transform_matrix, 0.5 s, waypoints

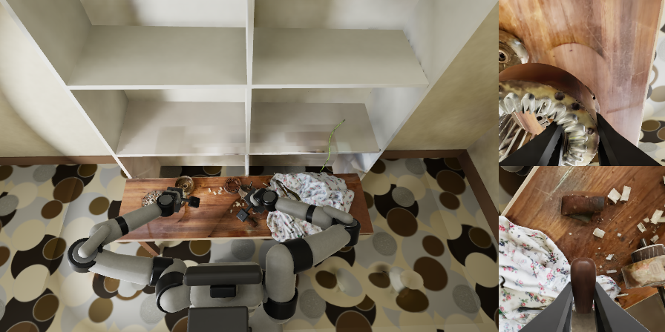R 377 -117 136, 8 -6 -100, 72 70 1, 17. L 385 250 167, 14 14 -98, -98 13 -12, 26. Camera -121 -45 1342, 51 -3 -86, -4 -100 1
right matrix: -0.693 0.717 0.078 0.377 0.714 0.697 -0.062 -0.117 -0.099 0.013 -0.995 0.136; gripper: 0.017
left matrix: -0.113 -0.984 0.139 0.385 -0.982 0.132 0.138 0.250 -0.154 -0.120 -0.981 0.167; gripper: 0.026

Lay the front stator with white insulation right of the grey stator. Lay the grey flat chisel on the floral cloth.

right matrix: -0.744 0.659 0.110 0.391 0.657 0.752 -0.059 -0.149 -0.122 0.028 -0.992 0.143; gripper: 0.000
left matrix: -0.071 -0.992 0.108 0.387 -0.988 0.085 0.128 0.240 -0.137 -0.097 -0.986 0.161; gripper: 0.000
